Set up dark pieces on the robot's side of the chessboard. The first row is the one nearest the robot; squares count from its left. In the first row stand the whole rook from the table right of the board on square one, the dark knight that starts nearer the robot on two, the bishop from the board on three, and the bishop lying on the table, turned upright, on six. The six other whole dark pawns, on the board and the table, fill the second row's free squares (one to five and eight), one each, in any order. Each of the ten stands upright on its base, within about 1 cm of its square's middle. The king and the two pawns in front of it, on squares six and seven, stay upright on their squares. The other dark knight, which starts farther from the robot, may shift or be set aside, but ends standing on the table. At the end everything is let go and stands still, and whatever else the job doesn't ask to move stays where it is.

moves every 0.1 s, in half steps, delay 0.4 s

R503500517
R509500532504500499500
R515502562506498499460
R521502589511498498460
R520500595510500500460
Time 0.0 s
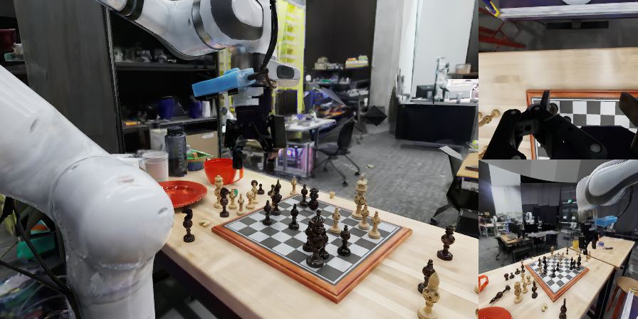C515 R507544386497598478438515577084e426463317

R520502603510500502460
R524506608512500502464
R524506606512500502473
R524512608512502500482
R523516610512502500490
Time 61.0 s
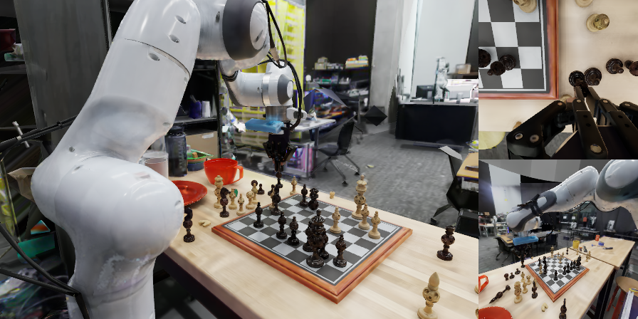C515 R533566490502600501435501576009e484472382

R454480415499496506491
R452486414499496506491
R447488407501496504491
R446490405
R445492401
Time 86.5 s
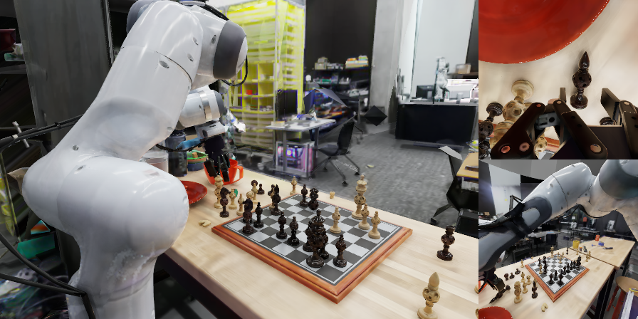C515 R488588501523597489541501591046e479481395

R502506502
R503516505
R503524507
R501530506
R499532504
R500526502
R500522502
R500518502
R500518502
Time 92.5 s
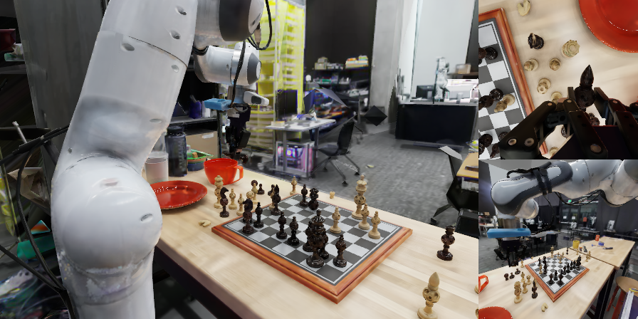C515 R498559481484598488447502585027e485467374

R508488430481446525490
R514490431482446523490
R518490432480446521490
R520490432478446519490
R522490431476446518490
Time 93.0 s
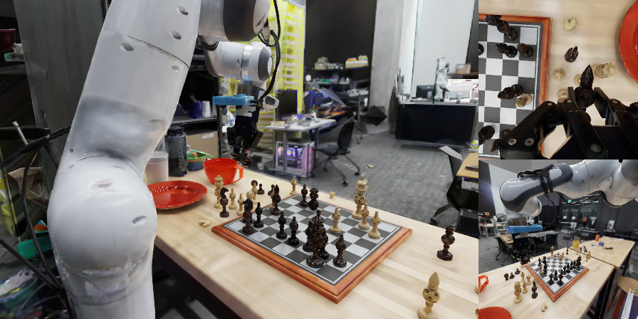C515 R501558468479594472423502564027e488468373

R522490433477446516490
R520488434477446514490
R520488434475446514490
R520486434474446512490
R520486434474446510490
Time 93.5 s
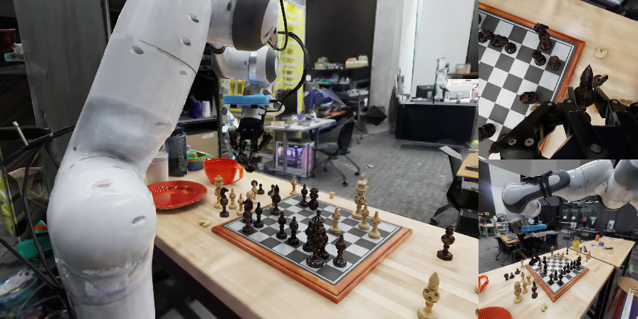C515 R506558456482587455408501539027e490470375

R520486434474446508490
R520488431475446506490
R520488424473446503490
R520488420471446501490
R521484414472446499490
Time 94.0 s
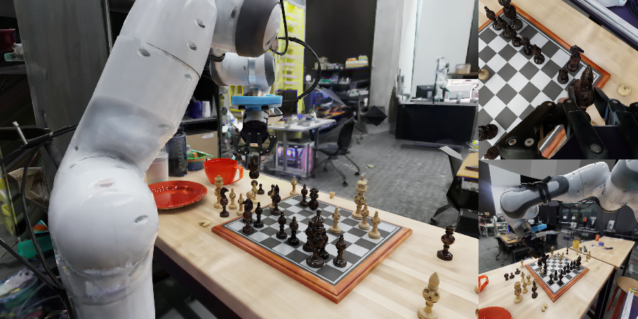C515 R512558445497578438400500506027e491471376

R522480412470444497490
R522478410471444493490
R524478409471444491490
R525482407473444491490
R529486408475446490490
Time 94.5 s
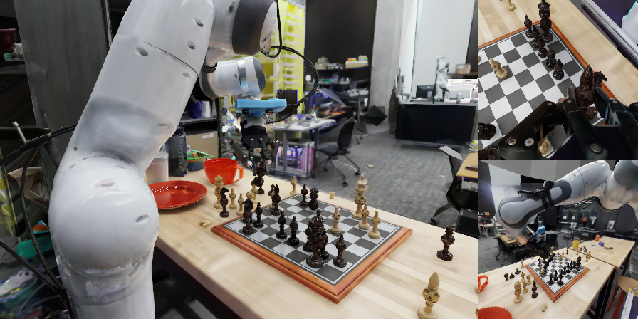C515 R517559435518568429403499474027e487469375

R531490406476446488490
R531490404476446486490
R531492404476446484490
R530490402475446483490
R530492402475446481490
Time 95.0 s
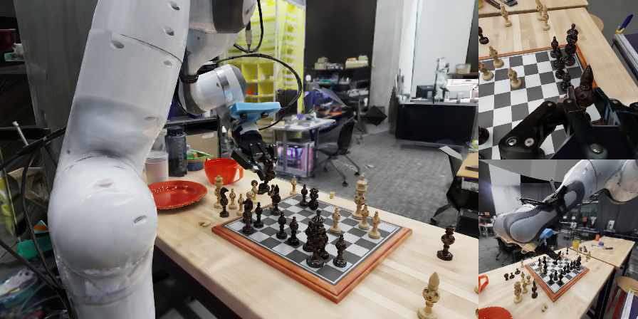C515 R521558425542557430414499448027e478463370

R532492402475446479490
R532494402476446477490
R532496400478448476490
R532502400478448474490
R530506402480450474490
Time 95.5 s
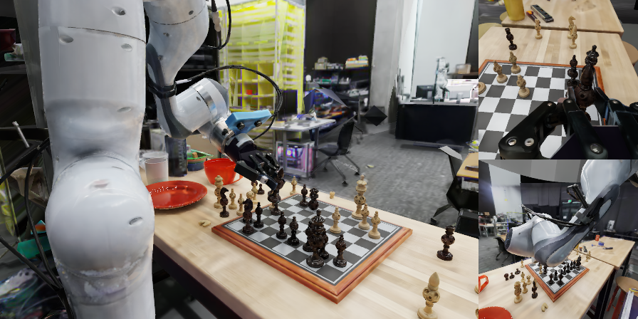C515 R527560414571544444438500421027e460457360

R527520407484454475490
R524532411488460476490
R517546426491472482490
R510554441494486489490
R507546459495494495490
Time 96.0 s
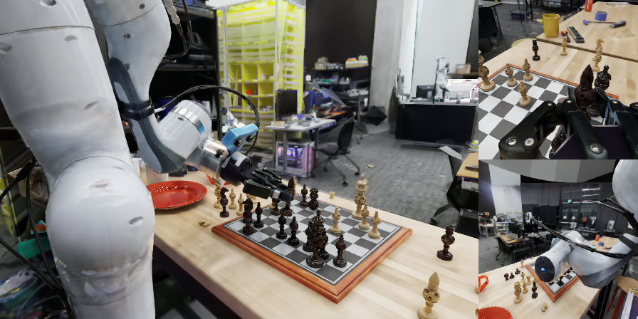C515 R532563404589530466464499407027e446455353

R505546472
R507540475
R506538477496504497490
R506528479498504498490
R505526483498506498490
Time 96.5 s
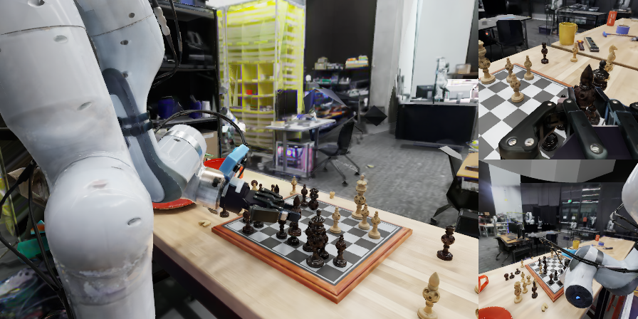C515 R534571397595523478478498403027e446455353

R507520483496504497490
R507520485496504497490
R507520483
R507520483
R505520483
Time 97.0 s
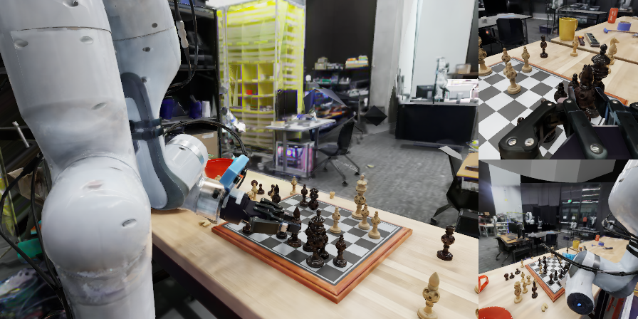C515 R534576396595523478478498403027e455456357

R505514483
R505508483
R507502483
R507498483
R507496483
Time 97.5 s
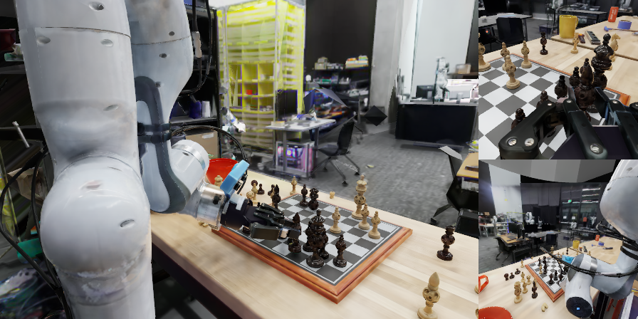C515 R533580396595523478477498403027e461456360

R507496483
R505498485
R502500488
R499500492
R499500496
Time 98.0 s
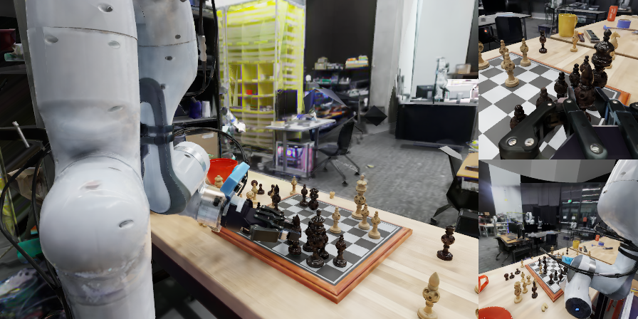C515 R534580396595522476476498403027e464457361

R499500496
hold
hold
hold
hold
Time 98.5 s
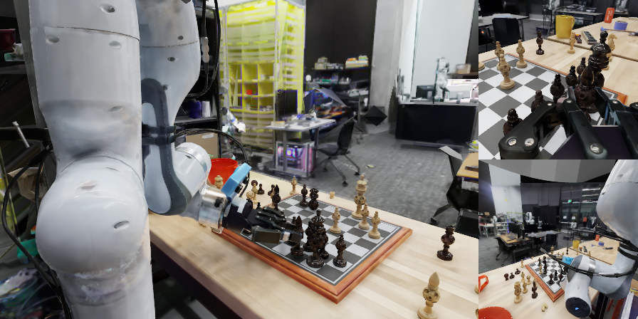C515 R534580394595522476476497403027e465457361

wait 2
R502500500
R504502499
R502504498
R502508498
R502508498500502500514
R500508498500502502508
R500508498500502502508
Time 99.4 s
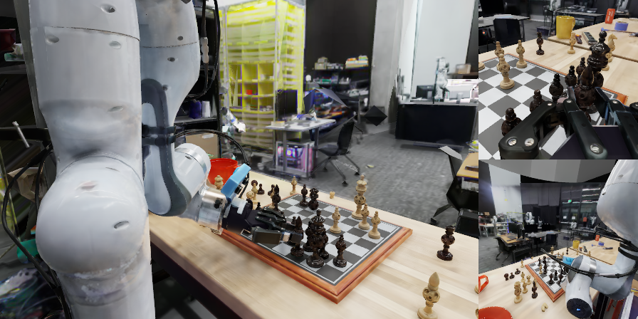C515 R535580394595521476476497403027e465457361

R502508500
R502506500
R502506500
R502504500
R504502503
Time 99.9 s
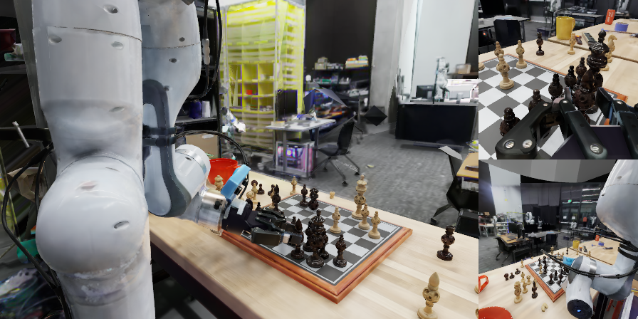C515 R534580394595521476476497403034e466457362

R501502504
R501500504
hold
R500484502
R500466500
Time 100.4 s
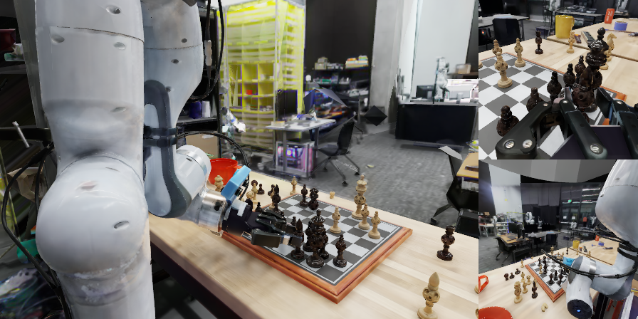C515 R535581394595521476476497403034e466457362

R500428500501500504500
R498394498501502508500
R503360496505502519500
R505336495509502528500
R531342497516500533500
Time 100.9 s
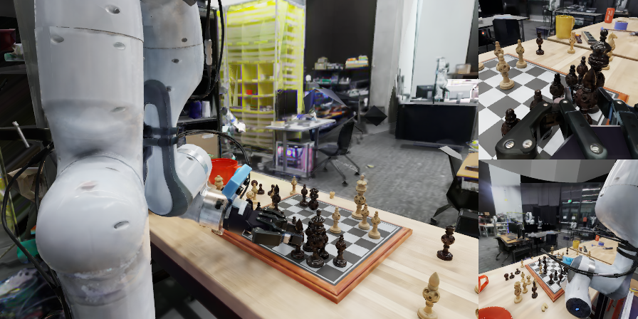C515 R535580395594523475475498403034e460457358

R555360502522500538500
R569408500519500540500
R576448505517500542500
R573476515515500539500
R578494520515500539500
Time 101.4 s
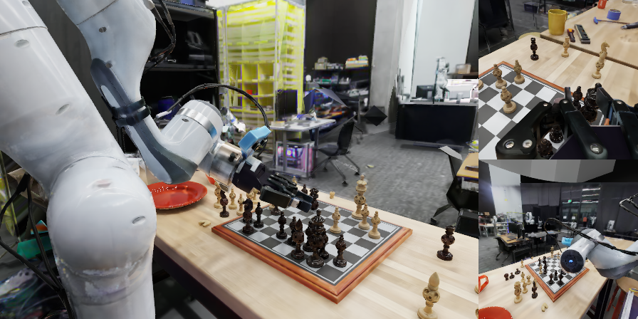C515 R542557394586542470469497405034e433457341

R585502525515502541500
R584504529513500539500
R590506532515500539500
R593508535517500540500
R589508536518500536500
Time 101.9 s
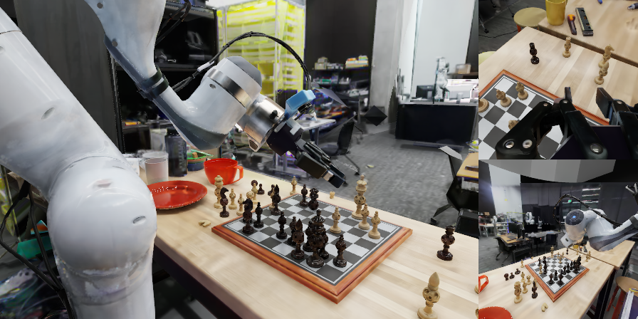C515 R558549392571564472464499407034e437456336

R593506537518500536500
R595506539518500536500
R592504541518498534500
R595506539519500532500
R597508538518500534500
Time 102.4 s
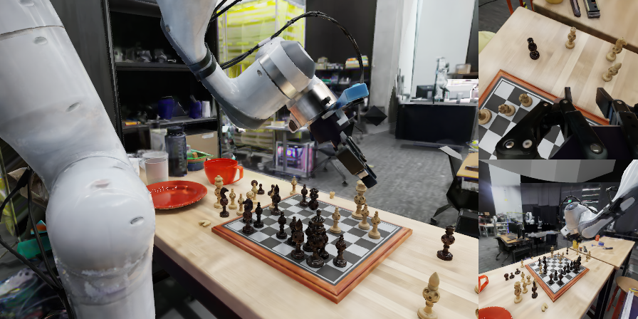C515 R574551392553581475459498409034e453454342

R589506536517500531500
R593508537517500531500
R595512539519500532500
R580508539517498527500
R584514539519498528500
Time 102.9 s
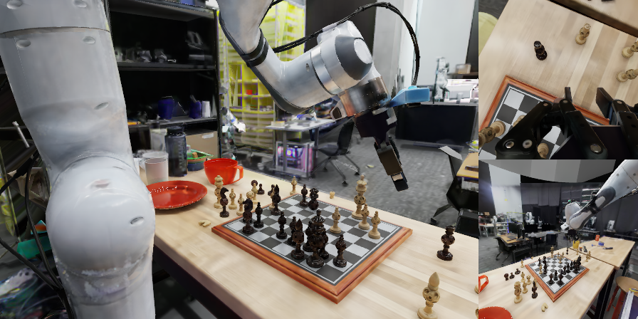C515 R589554393536591481456499410034e470455347

R584518539521498530500
R566510538519498522500
R568516539519498522500
R566522538520498524500
R560528539520498522500
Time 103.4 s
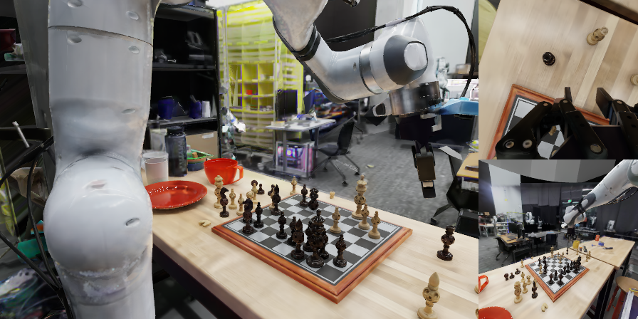C515 R603559394517598488452497412034e487461353

R558530539519496518500
R544520538516494511500
R533514540513494506500
R523506541512494502500
R517502540510492500500
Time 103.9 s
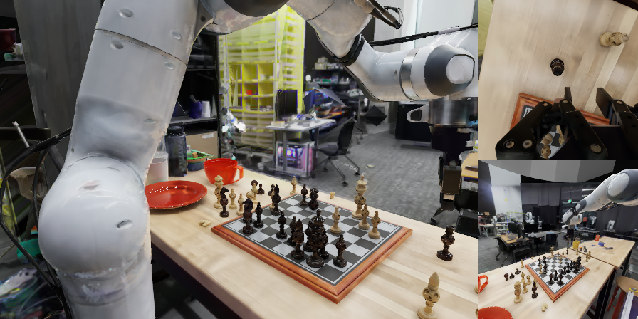C515 R613567394503600494449496414034e501470357

R512492537510492500500
R512492535510492500500
R510490534511494498500
R510494534511494498500
R509492532513494498500
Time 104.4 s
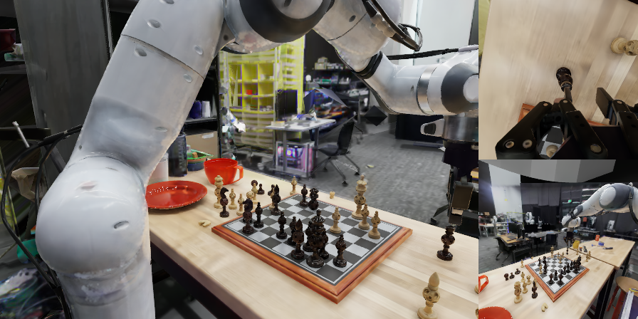C515 R617575395499600495449495414034e508476359

R510494534513494498500
R512494535513494496500
R512490535513492496500
R512484537513492494500
R512480537513492494500
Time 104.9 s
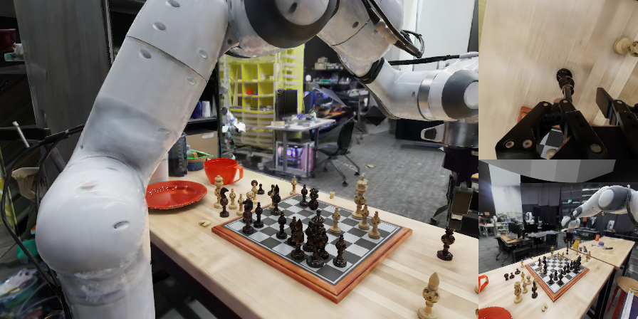C515 R616577395498600495449494414034e510477359

R512478535511494494500
R510478534511494496500
R510478534511494496500
R509480530511494496500
R505486517507496497500
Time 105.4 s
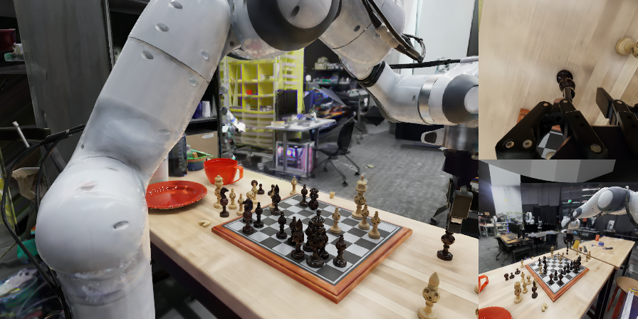C515 R617578395498600495449495414034e510478359

R501492506
R498496500
R496496499
R496498499
R496498499
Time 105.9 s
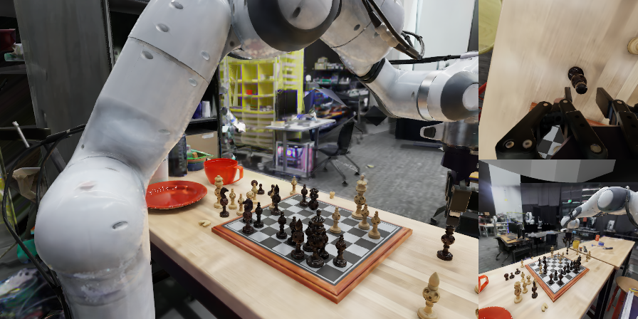C515 R618576399500600500451500413034e510478359

R496498499
R496498497
R496500497
R496500497
R496502497
R496502497
R496502497
R496502497
R496502497
R496500497
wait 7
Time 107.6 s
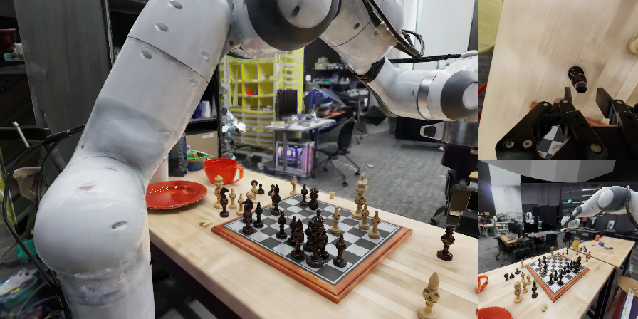C515 R618576399500600500451500413034e510477359

R500512500
R500520498
R502524498
R506526501
R510526502
R511528504
R513526504
R513526504
R515526505
R515522505501500496490
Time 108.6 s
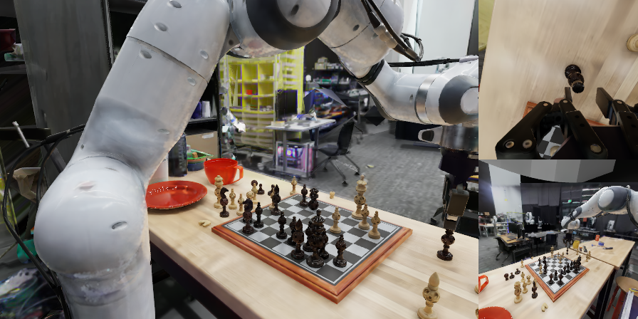C515 R616579398498600500451499413034e510477359

R515518505501500496490
R515514505501500496492
R515512505
R515510505
R513510504
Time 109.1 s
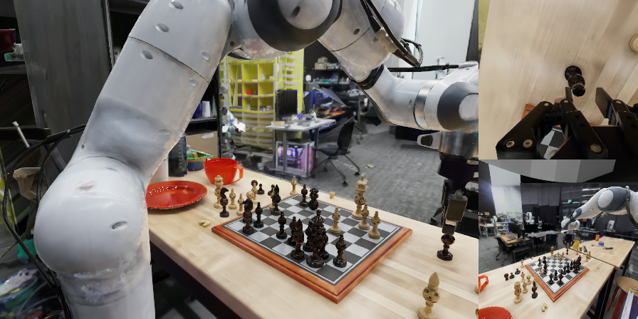C515 R616581398499600500451499413024e510478359

R510508502
R508504501
R506500501
R506496501
R506496501500500500475
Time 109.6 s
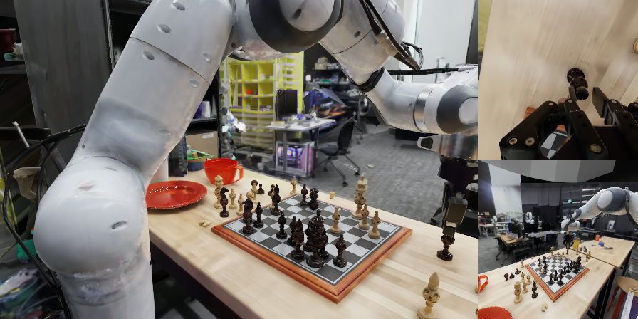C515 R617583399500600500451500413025e511478359

R504496501500500500475
R502498500500500502477
R500500500500500502484
R498500500500500502484
R496500499500500502484
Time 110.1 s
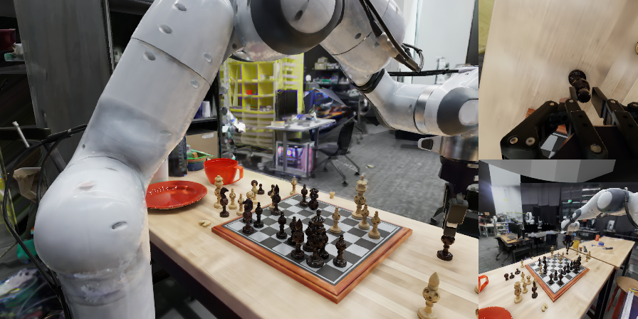C515 R618583399501600500451501413016e511479359

R496500499
R496500499
hold
hold
hold
hold
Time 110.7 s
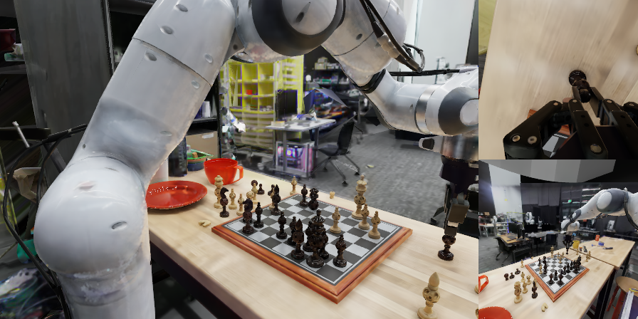C515 R618583399500600500451500413016e511479360

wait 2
R498484500
R498468500
R498430502
R494398501
R486364501500504500490
R477344502500506498490
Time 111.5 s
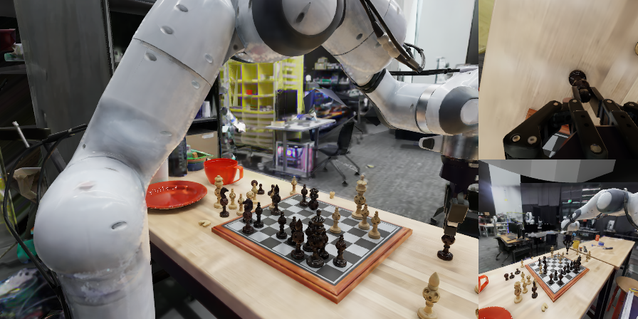C515 R618581399499600500451500413016e511478359

R464338506500510498490
R454342510500512498490
R432356514500512500490
R417368520500512500490
R406400524498512500490
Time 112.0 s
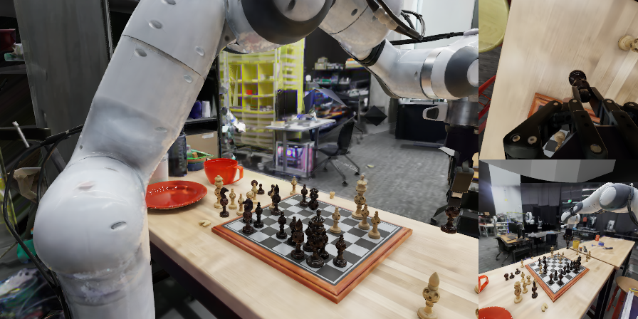C515 R616557400499600500450500414016e505473358

R402428525498510498490
R397452522498510498490
R417476510498508500490
R411490507498508500490
R405498508500508500490
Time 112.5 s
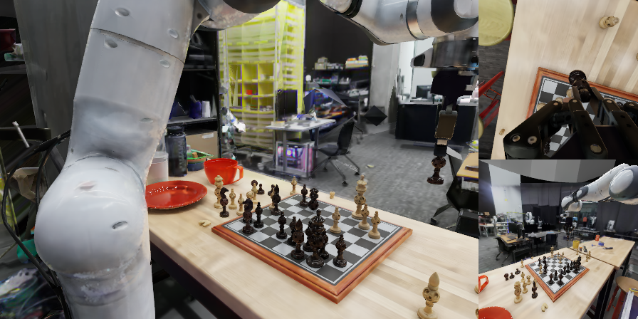C515 R605535404499600501446500416016e496466356

R394500514500510498490
R411500511501508496490
R408500514501508496490
R406502514503508494490
R400506517503510494490
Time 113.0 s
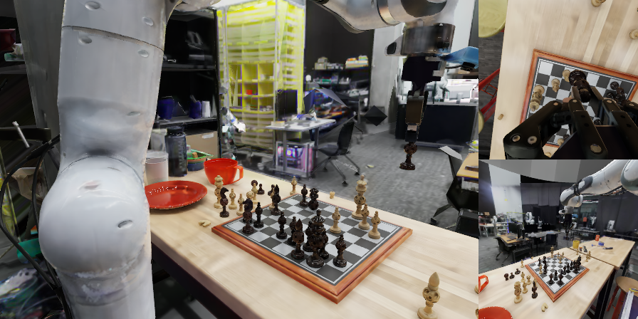C515 R590531408498600499443498418016e485461354

R418506514505508495490
R414506515505510495490
R410506516505510495490
R399508521505510495490
R416508516507508495490
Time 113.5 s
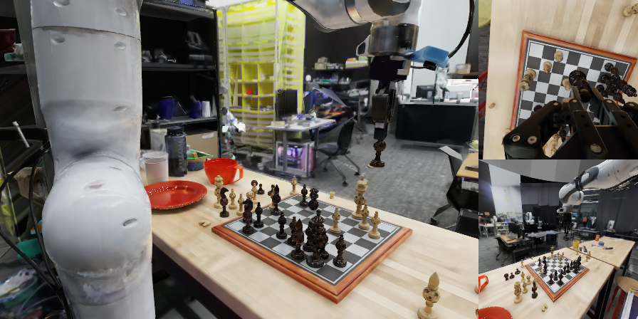C515 R577531411498600498441497419016e476457351

R414506517507508495490
R410506516507510495490
R401508519507512495490
R418508516507510495490
R416508516507510495490
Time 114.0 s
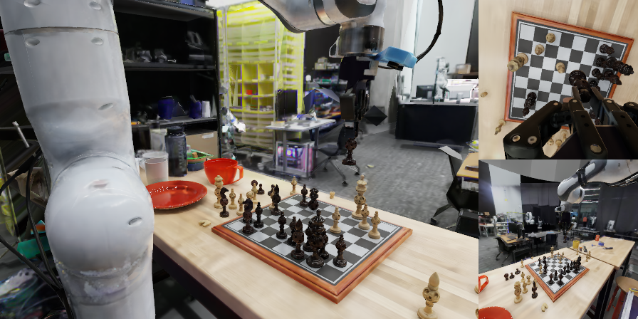C515 R563531415498600497439497421016e466455348

R412508515507510495490
R403510519507510495490
R420510514507508495490
R418508514507508495490
R414508515507510497490
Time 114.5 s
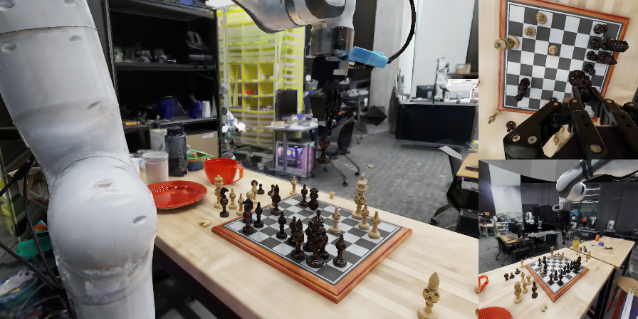C515 R548530419498600497436497423016e458454345

R405510520507512497490
R422510515507510497490
R419510512507510497490
R414510513507510497490
R404510515507510497490
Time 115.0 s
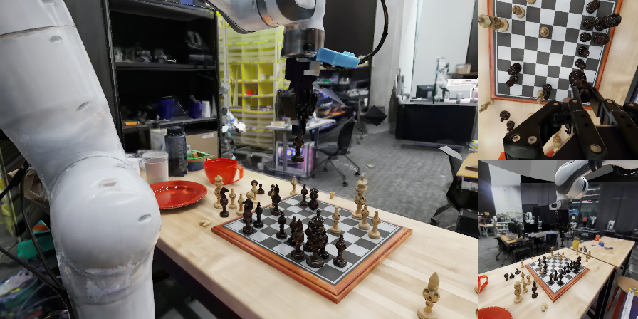C515 R532530424499600497434497425016e449454341

R421510510507510497490
R419514510507510497490
R415518509506510499490
R406522514506510499490
R412542513506512499490
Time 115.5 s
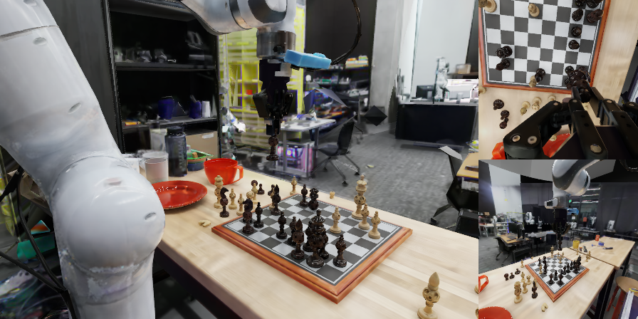C515 R519530428499600497432498427016e443455338

R421562510507512497490
R442564506507512497490
R465580500507510497490
R483590495507510497490
R493582495507510497490
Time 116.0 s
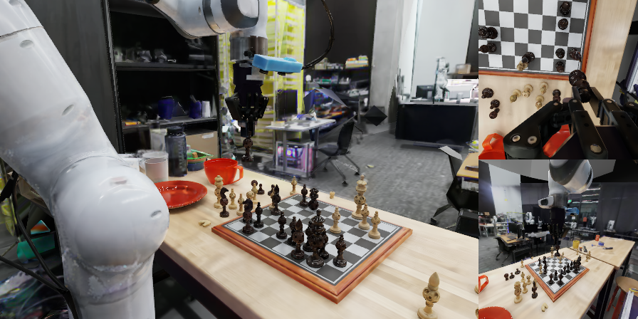C515 R503535432499600497429497429016e438456336

R495590495506510499490
R494594499508512499490
R494576499508510499490
R494578499506508499490
R494578501506508499490
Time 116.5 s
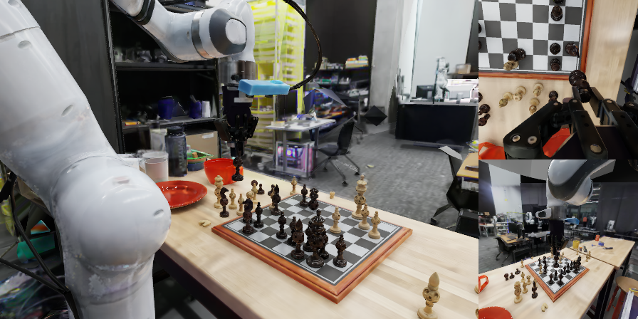C515 R500547432500600497428498431016e437456336

R492582501506506499490
R492582501506506499490
R492564499506506499490
R494554499506506499490
R494546499504506499490
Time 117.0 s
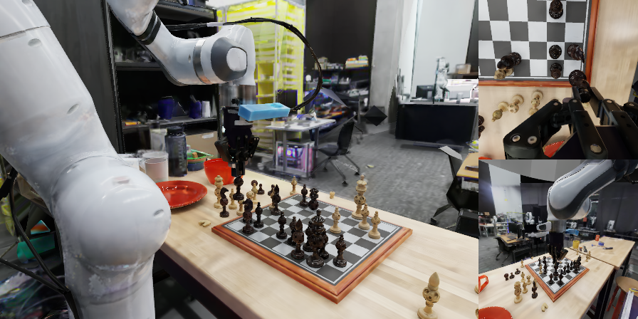C515 R501562432500600498426498433016e440455338

R494542499504506499490
R494534499504506499490
R496530497505504497490
R497528495505504497490
R497530495505504497490
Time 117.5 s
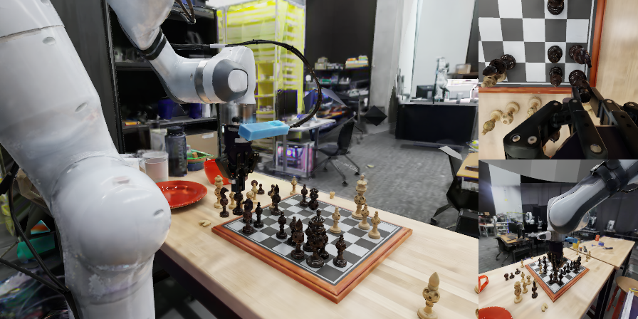C515 R500570432499600498426498433016e444454341

R497530493505504497490
R497530493505504497490
R497528493505504497490
R497524495505504497490
R497518495505504497490
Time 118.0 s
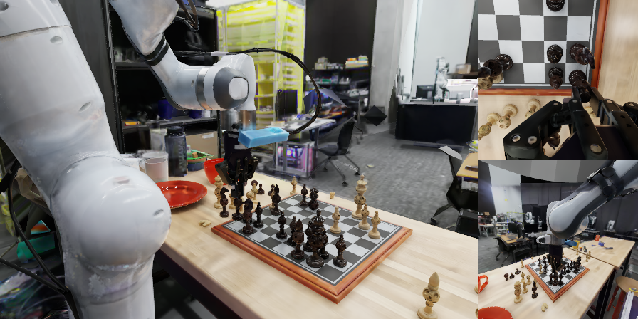C515 R500573432498600498426498433016e445454343

R497514495505504497490
R497512493505504497490
R497512493505504497490
R497512493505504497490
R497510493503504496490
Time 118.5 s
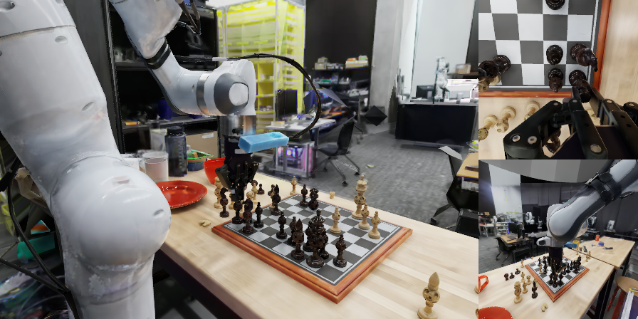C515 R500575432498600498426498433016e446454344

R497504493
R499498496
R501494496
R502494498
R502496498
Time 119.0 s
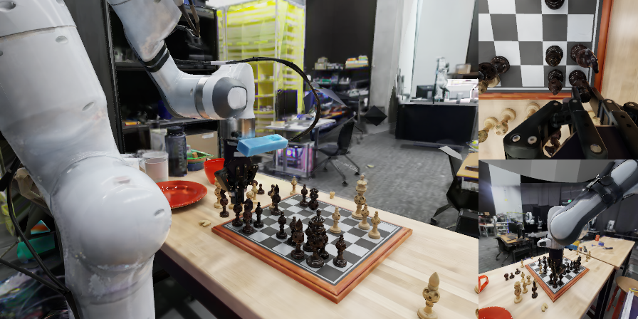C515 R499577432499600500425499434016e446454343

hold
hold
hold
hold
R498504500
